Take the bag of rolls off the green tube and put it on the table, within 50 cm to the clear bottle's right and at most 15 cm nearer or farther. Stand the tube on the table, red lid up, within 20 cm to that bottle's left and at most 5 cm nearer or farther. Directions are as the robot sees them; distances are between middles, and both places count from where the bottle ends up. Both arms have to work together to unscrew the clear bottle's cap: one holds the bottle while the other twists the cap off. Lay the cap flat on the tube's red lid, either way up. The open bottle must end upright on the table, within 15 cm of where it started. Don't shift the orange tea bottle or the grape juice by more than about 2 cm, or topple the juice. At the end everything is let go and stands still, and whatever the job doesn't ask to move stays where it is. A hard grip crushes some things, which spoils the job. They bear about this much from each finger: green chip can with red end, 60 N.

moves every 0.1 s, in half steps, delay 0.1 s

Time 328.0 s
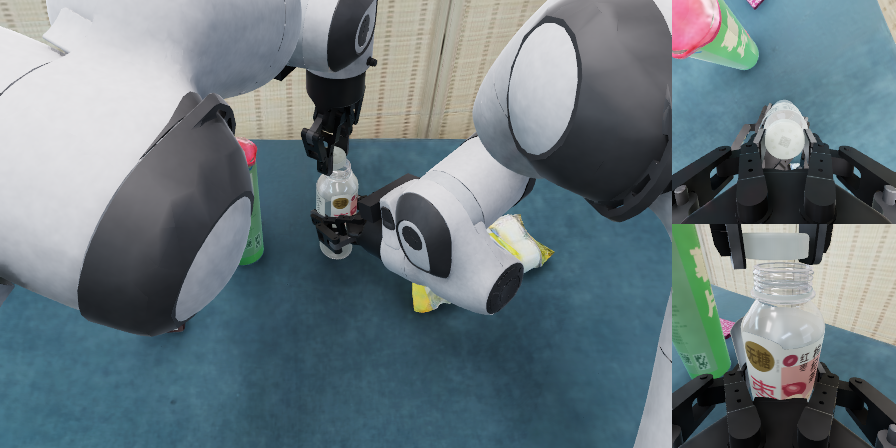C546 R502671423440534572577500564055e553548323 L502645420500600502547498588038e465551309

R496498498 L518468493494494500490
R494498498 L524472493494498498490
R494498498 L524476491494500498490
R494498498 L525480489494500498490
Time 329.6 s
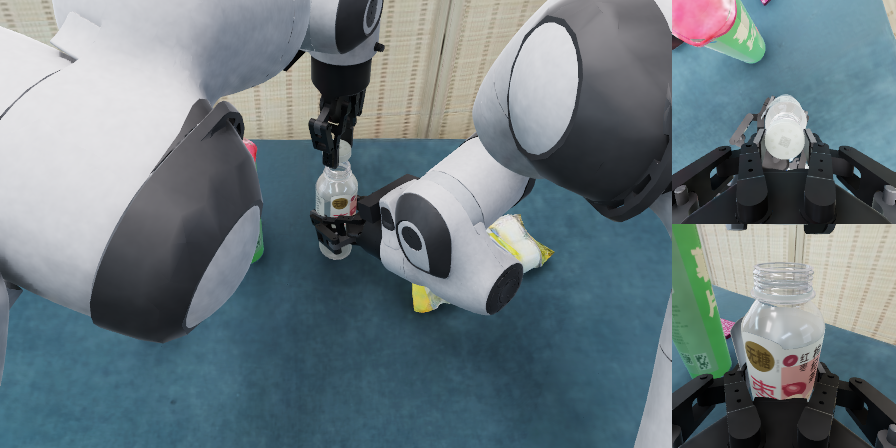C546 R502671423440534572577501564055e553548323 L504641419500600499542501591038e466552309

hold
hold
hold
hold
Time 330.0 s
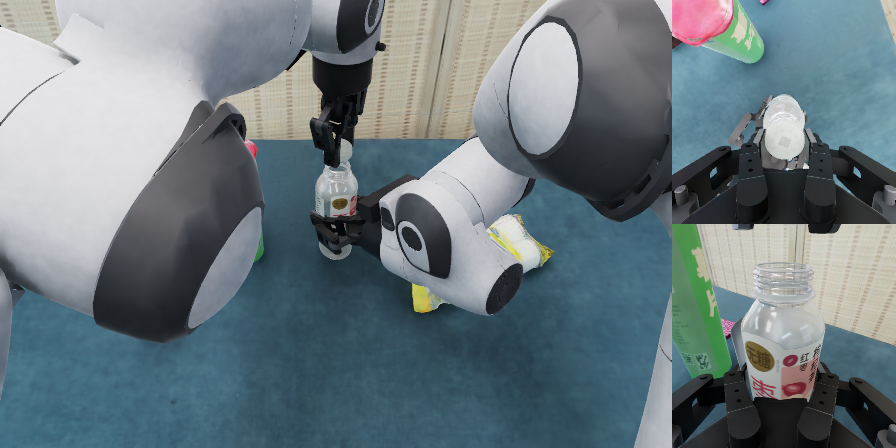C546 R502671422440534572577500564055e553548323 L504641420500600500543500590038e466552309

hold
R500500500500500500530 L490494497
R500500500500500500530 L484488497
R500500500500500500530 L466472494
R500500500500500500522 L450456491
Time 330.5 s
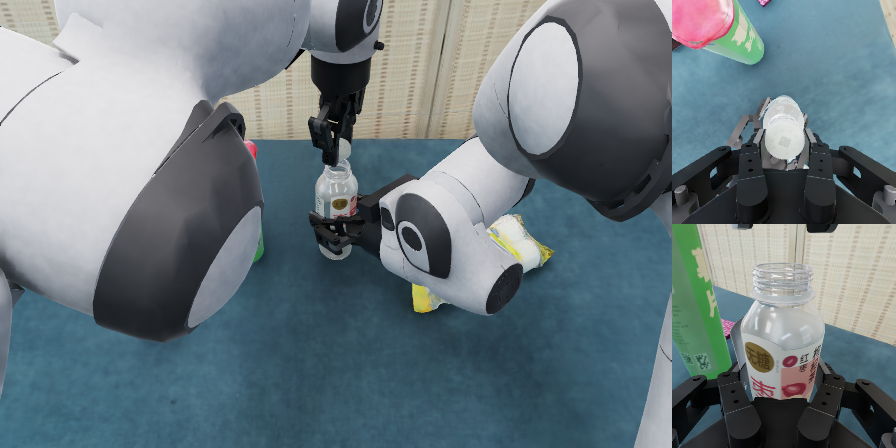C546 R502671423440534572577500564068e553548323 L503641420500600500542500591038e466551309

R502500500500500500512 L427444484
R502500500 L405438477
R509498490 L385452470
R515496483 L374466463
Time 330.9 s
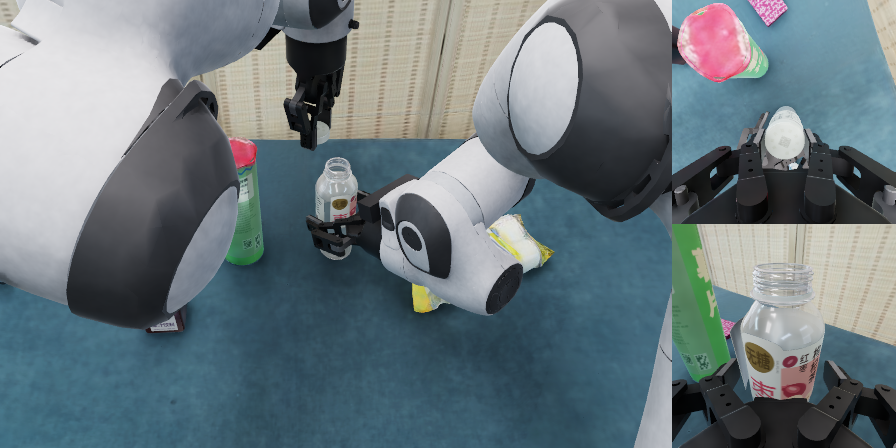C546 R502671422440534572577500564085e553548323 L494634422500600501541499591038e462548308

R530492466 L372486459
R543488452 L376500457
R557482439 L400510461500506502490
R564480427 L420514468502506502490
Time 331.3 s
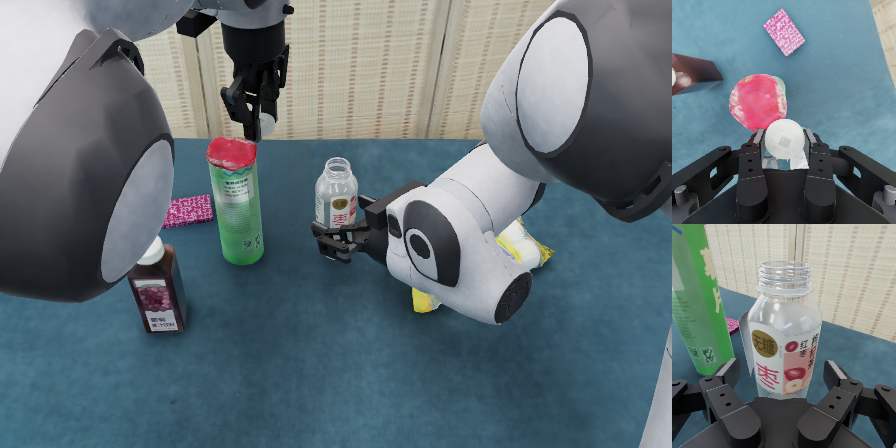C546 R505671418440534573577501563085e553546321 L476631420501600498541501591038e456543305

R560478429 L449514473504506502490
R554478431 L471512478506506502490
R539482446 L487506481506506502490
R526484459 L493502484504506502490
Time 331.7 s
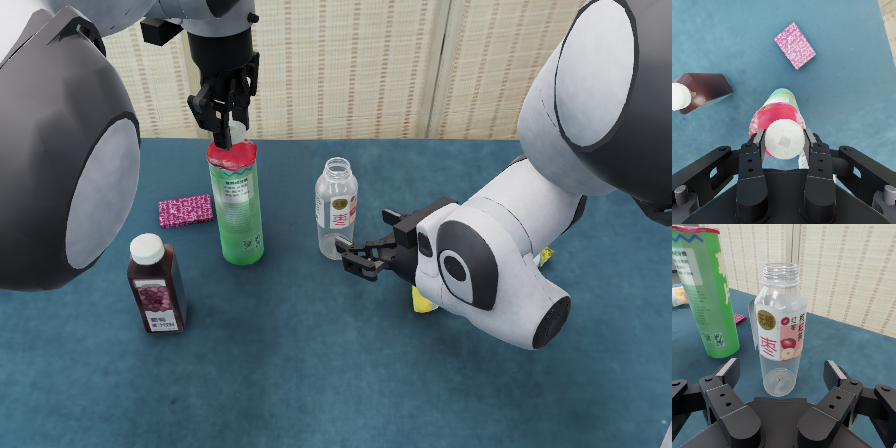C546 R514669409441534573578500563085e556541316 L468633418501600498541502591038e453540304

R513488475 L495500484504506502490
R507492486 L495498486504506502490
R504496494 L495500486504506502490
R504498496 L497504484504504502490
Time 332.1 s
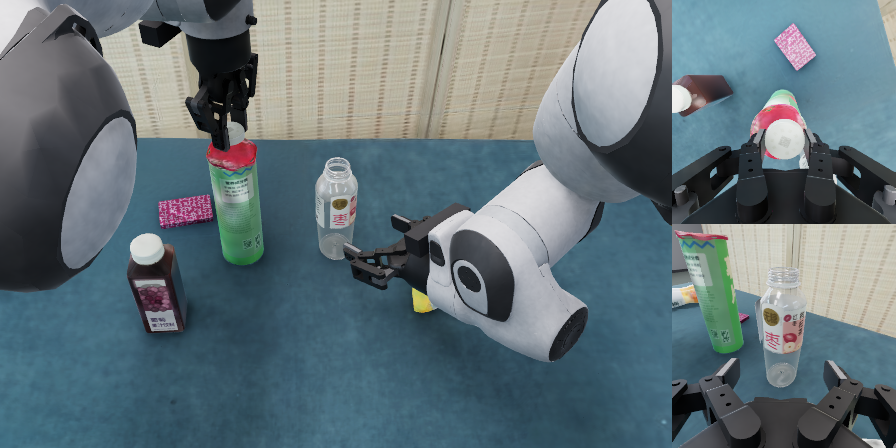C546 R516667406441534573578500563085e557539313 L467633418501600498541501591038e452540303

R504500498 L499512486
R504500498 L501518490
R504500498 L500522494
L500524496
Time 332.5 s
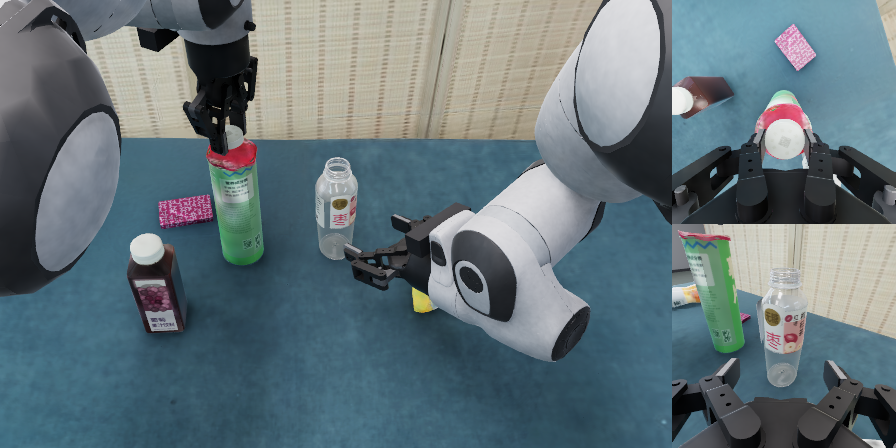C546 R516667405440534573577500564085e557539312 L467634416500600500543500590038e451539302

L500522498
L500518500
L500512502
L500510504
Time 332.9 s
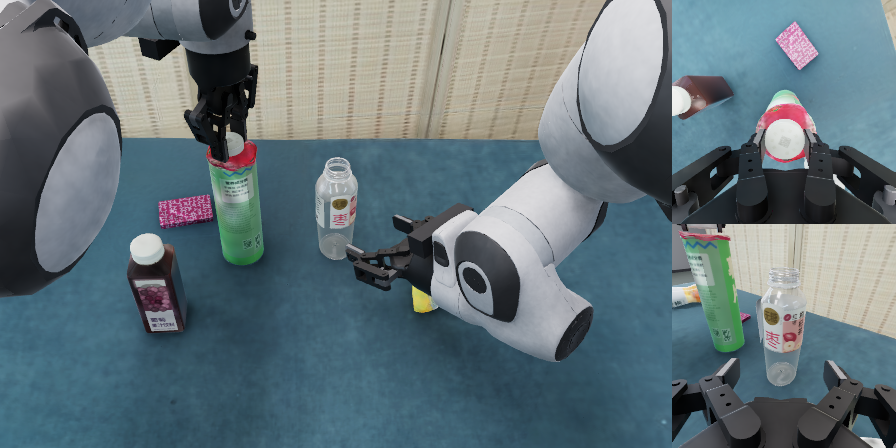C546 R517667405440534572577500564085e557539312 L467636416500600500543500590038e452539302

L498508502500500500522
L498508502500500500522
L498508502500500500522
L500506502500500500515
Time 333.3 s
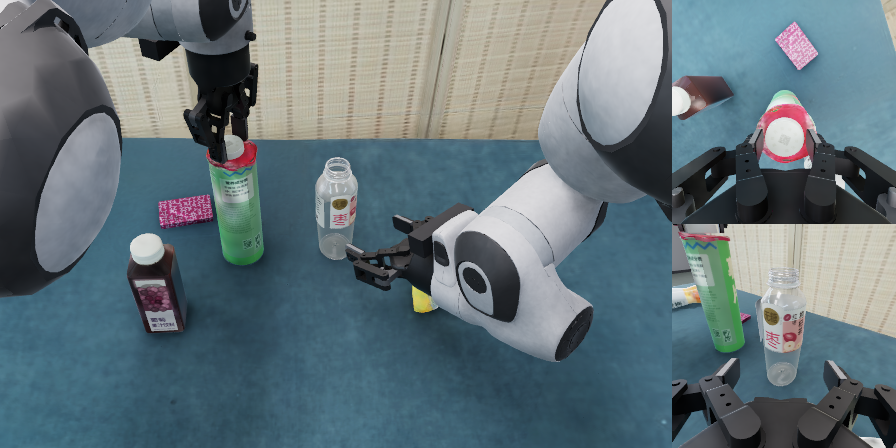C546 R517667405440534572577500564085e557539312 L467636415500600500543500590049e452539302

L500494504500500500506
L500484504
L500454504
L500426504
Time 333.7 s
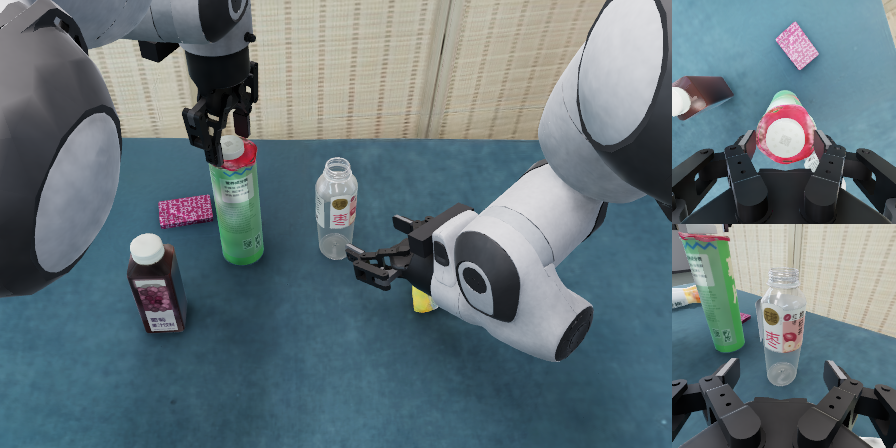C546 R517667405440534572577500564085e557539312 L467636416500600500543500590060e451538301

L500402502
L498388498
L494404496
L492426496496496504500
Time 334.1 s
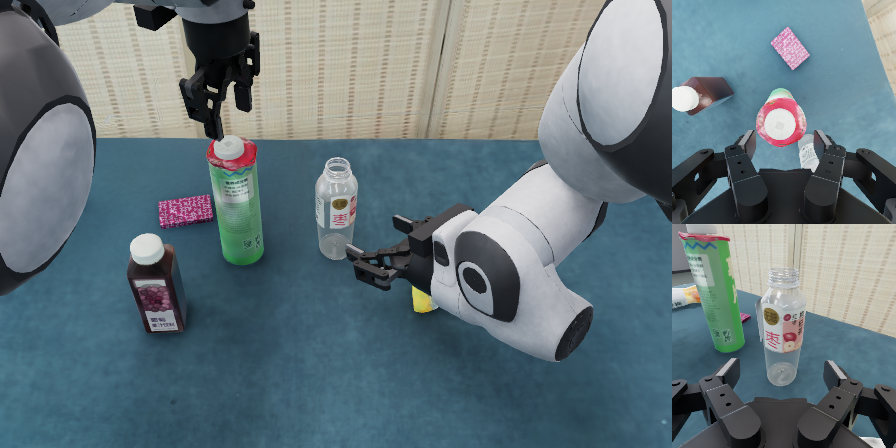C546 R517667405440534572577500564085e557539312 L468625417501600502545498589060e450536299

Re510502501 L492458496494494504500
Re510502501 L492480496494494504500
L492492496494494504500
R506504502 L492494498494494504500
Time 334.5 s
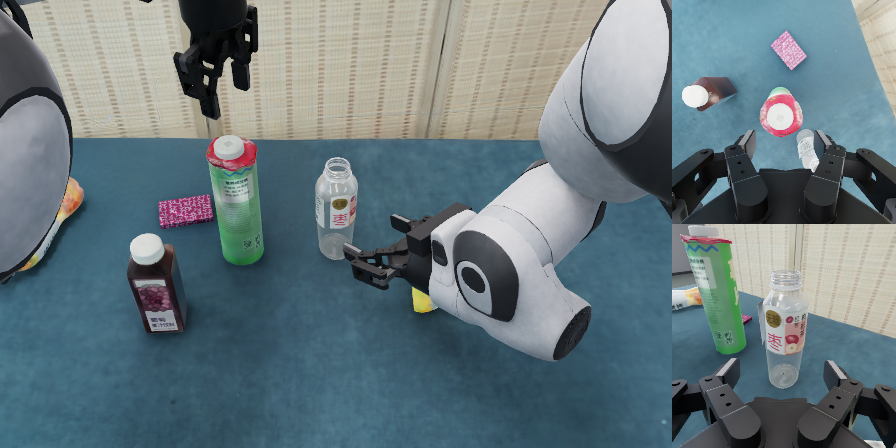C546 R516666405439533572577501564085e558539312 L468618416502600502545497589060e448535298

R506506500 L492494498494494504500
R504506500 L492494498494494504500
R502506500 L494494502496496504500
R500506500 L496496506
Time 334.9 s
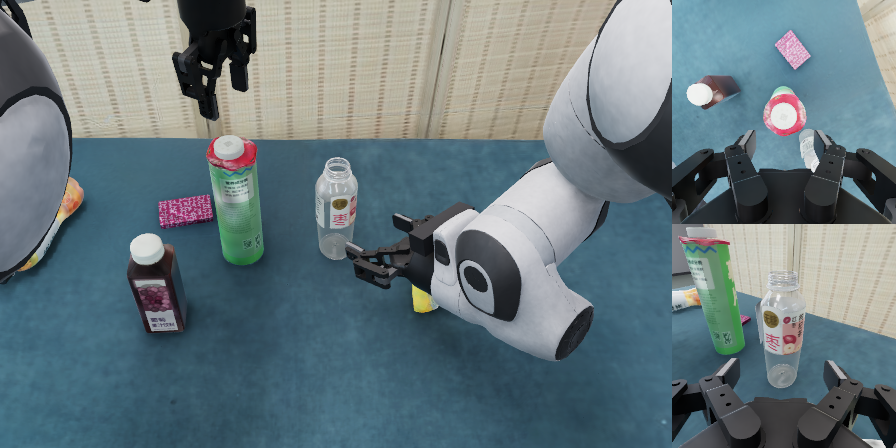C546 R516666405440533573577501564085e558539312 L468617415501600500544499590060e448535298

R498504500 L498500506
R500504502 L500504506
L500504504
hold
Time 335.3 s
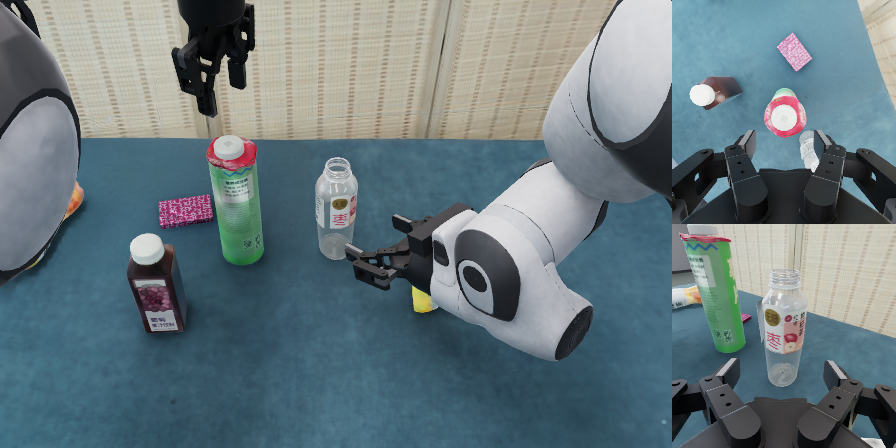C546 R516667405440534572577500564085e559539312 L467617416500600500543500590060e449536299

hold
hold
hold
hold
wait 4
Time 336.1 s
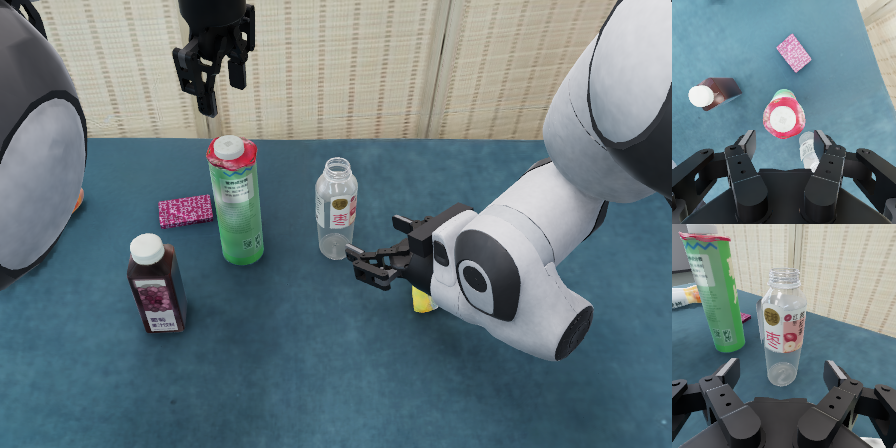C546 R516667405440534572577500564085e559539312 L467617416500600500543501590060e449536299

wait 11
L500502496
L500502496
hold
hold
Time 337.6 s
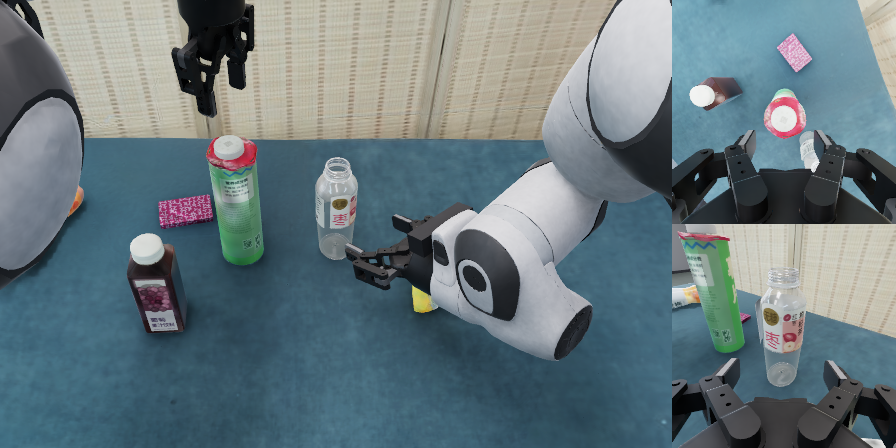C546 R516667405440534572577500564085e559539313 L467617416500600499543501590060e449536299

done
